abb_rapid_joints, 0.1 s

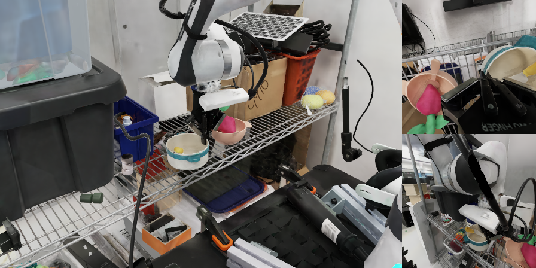R joints 3 42 -8 -109 11 151 -8, 619 -62 55, 1 0 -100, 9 100 0, 4. Camera -100 467 555, 72 -51 -47, -58 -81 0
MoveAbsJ [2.8,41.5,-8.4,-108.9,10.8,151.2,-8.3], vmax, fine, tool0;
g_MoveTo 4.0;

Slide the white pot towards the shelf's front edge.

MoveAbsJ [2.8,41.5,-8.6,-109.0,10.5,150.9,-8.2], vmax, fine, tool0;
g_MoveTo 0.0;
